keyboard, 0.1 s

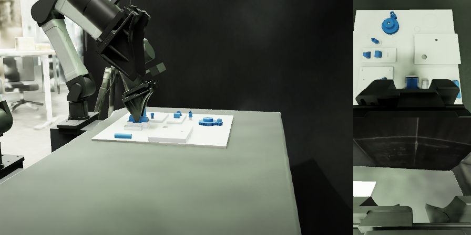R -80 96 809, 74 66 -12, -14 -1 -99, 73. L -123 295 1291, 44 90 -8, -19 1 -98, 29. Camera 333, 0 22 97, 100 0 0

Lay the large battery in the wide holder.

L> z15
